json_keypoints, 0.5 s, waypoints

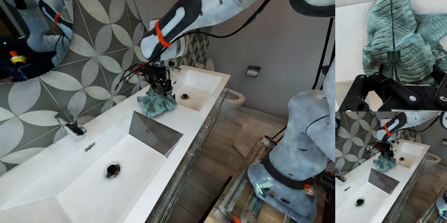R 610 83 76, 2 1 -100, 99 12 2, 87. Camera 124 445 446, 58 -50 -65, -66 -75 0
{"arm": {"points": [607.4, 82.0, 195.6, 556.8, 76.6, 74.4, 663.4, 89.5, 76.9]}}

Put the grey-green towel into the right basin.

{"arm": {"points": [608.6, 82.4, 178.1, 558.3, 77.5, 56.8, 664.7, 90.4, 59.5]}}
